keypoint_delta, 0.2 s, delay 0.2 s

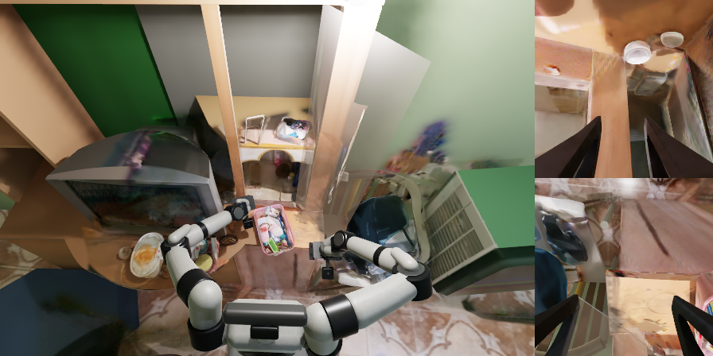R 215 1206 423, 0 99 15, -100 -1 3, 79. L -144 1230 684, -25 79 56, -94 -7 -32, 37. Camera 1325, -1 83 56, 100 1 0

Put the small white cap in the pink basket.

R500500500504500499495500500 L484525500498502497508504497
